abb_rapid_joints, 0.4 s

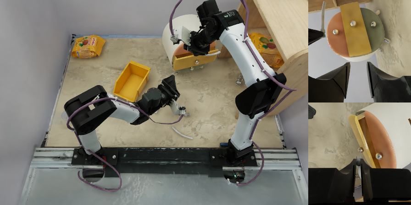R joints 23 109 120 -73 -12 -62, 400 -133 249, 33 36 -87, 94 -10 31, 9. L joints -55 101 37 53 -10 95, 318 -41 149, 69 -70 -18, -5 21 -98, 38. Camera -168 31 879, 46 1 -89, 1 -100 -1
T_ROB_R: MoveAbsJ [22.6,108.9,119.6,-73.4,-12.0,-62.2], vmax, fine, tool0;
T_ROB_R: g_MoveTo 9.1;
T_ROB_L: MoveAbsJ [-54.9,100.9,37.2,53.5,-9.8,94.6], vmax, fine, tool0;
T_ROB_L: g_MoveTo 38.5;

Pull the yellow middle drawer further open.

T_ROB_R: MoveAbsJ [22.2,109.2,122.5,-78.7,-14.5,-62.1], vmax, fine, tool0;
T_ROB_R: g_MoveTo 0.0;
T_ROB_L: MoveAbsJ [-58.5,121.6,62.7,52.3,-16.1,92.0], vmax, fine, tool0;
T_ROB_L: g_MoveTo 39.1;
